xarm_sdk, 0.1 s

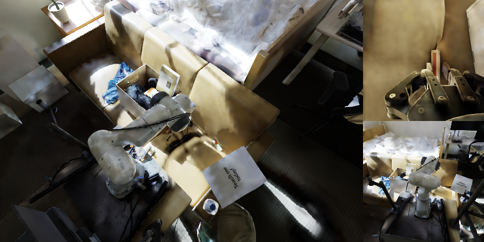R 438 143 -316, -48 22 -85, 9 98 20, 29. Camera 47 -350 1056, 33 31 -89, 68 -73 0
arm.set_servo_cartesian([437.8, 142.8, -315.6, 166.8, -29.2, -179.0])
arm.set_gripper_position(278)

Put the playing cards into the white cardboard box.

arm.set_servo_cartesian([440.1, 147.3, -324.9, 166.3, -29.3, -178.8])
arm.set_gripper_position(273)
